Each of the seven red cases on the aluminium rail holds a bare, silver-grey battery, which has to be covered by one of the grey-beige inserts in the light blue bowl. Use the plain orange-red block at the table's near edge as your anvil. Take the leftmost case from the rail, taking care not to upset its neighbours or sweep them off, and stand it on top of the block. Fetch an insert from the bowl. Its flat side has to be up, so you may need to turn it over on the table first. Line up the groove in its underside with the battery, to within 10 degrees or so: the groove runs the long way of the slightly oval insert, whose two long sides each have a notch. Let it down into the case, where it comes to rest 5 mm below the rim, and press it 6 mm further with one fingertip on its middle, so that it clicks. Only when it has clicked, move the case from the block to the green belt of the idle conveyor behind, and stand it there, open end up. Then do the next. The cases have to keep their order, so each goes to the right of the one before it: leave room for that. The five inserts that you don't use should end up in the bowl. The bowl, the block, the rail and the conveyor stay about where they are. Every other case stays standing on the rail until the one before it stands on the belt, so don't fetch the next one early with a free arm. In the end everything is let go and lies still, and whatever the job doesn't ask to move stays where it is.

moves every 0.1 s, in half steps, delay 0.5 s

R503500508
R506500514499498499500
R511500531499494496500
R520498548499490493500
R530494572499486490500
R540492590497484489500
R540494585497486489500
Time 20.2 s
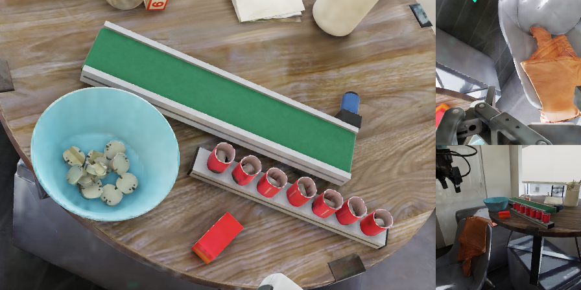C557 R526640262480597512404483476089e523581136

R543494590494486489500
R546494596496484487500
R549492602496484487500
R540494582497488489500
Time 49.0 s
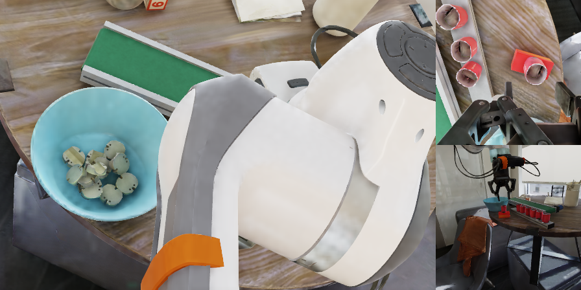C557 R556653314499600506459505409051e520571197

R425512524518486515500
R424516526521486515500
R425520527520488514500
R432524523517490514500
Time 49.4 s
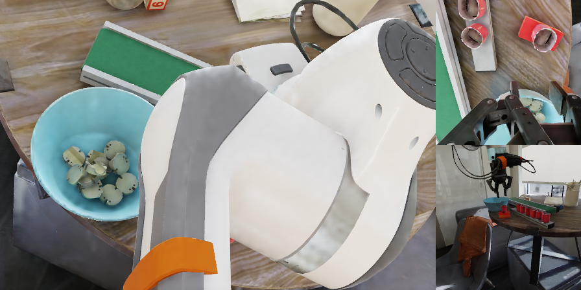C557 R546651320490598515468511406041e519570195

R448518513511492511500
R459518510507496510500
R466518511506498508500
R470516510504498507500
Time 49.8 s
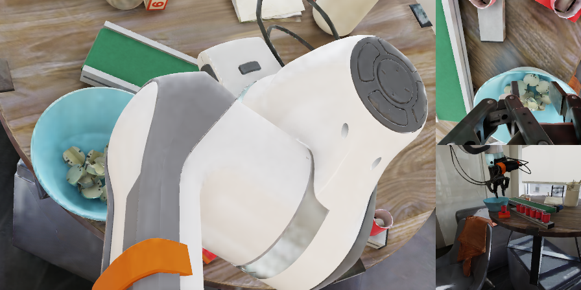C557 R536654325484596524474519405041e519570194

R475520511504500507500
R479522510503500506500
R482522510503500506500
R483522511
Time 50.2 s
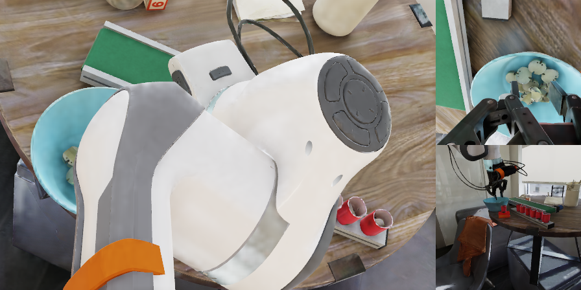C557 R531657327481594527477522405041e518570195

R483522511
R483520511
R484520510
R484514510500502506500
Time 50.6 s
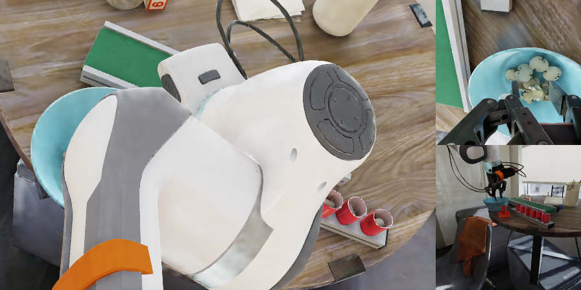C557 R529659327480594528478524405041e518570195

R486510509500502506500
R489506509500502506500
R489504509500502506500
R489504509500502506500
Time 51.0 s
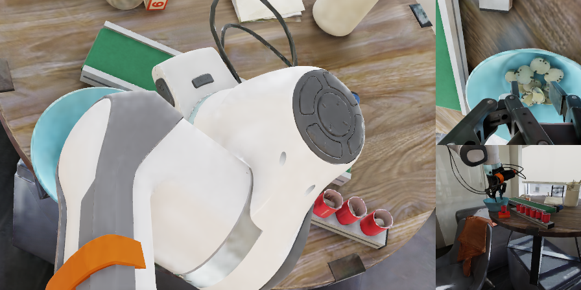C557 R528661328480594528478524405041e517570196

R492504509
R496504507
R500502506
R501498504
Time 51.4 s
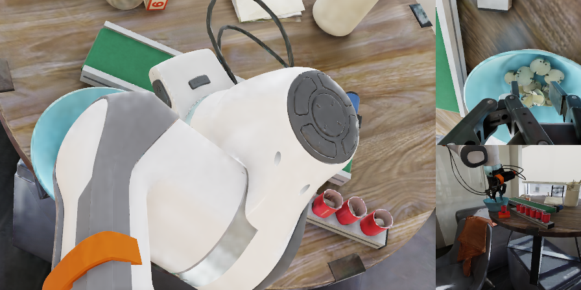C557 R528662328480594528478523405041e517571197

R503496503
R503496503
hold
hold
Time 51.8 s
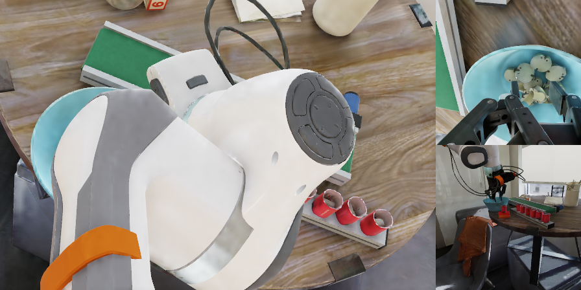C557 R526663329478593528477523406041e517571197

hold
hold
hold
hold
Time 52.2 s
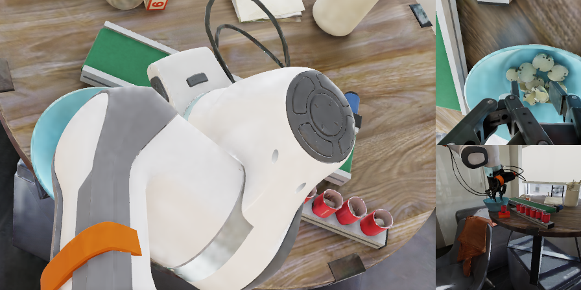C557 R527663329478593528477523406041e517571198

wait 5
R500500497499502501491
R499502499497504503491
R499506501494508503494
R497508503492512506500
R499514507487518507500
R499518510484522507500
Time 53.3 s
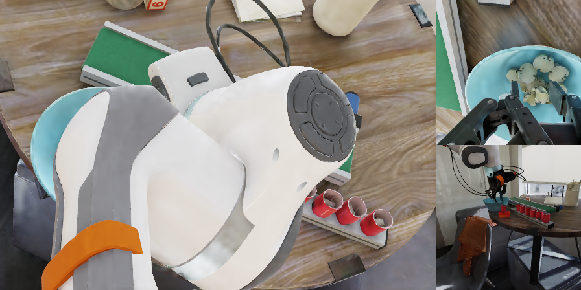C557 R527663329478593528477523406039e517571198

R499520513484522507500
R500520514484522507500
R499518513486520506500
R501516513487518504500
